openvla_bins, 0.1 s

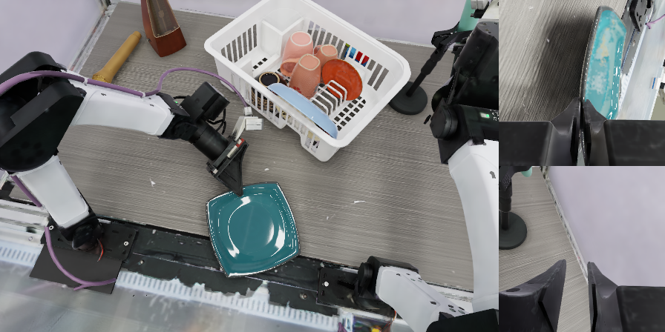R 410 -148 549, 69 -49 54, 71 31 -63, 24. L -21 50 712, 73 63 28, 25 15 -96, 4. Camera 715, 1 -44 -90

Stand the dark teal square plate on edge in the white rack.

128 128 128 128 128 128 66 135 112 109 146 145 126 0
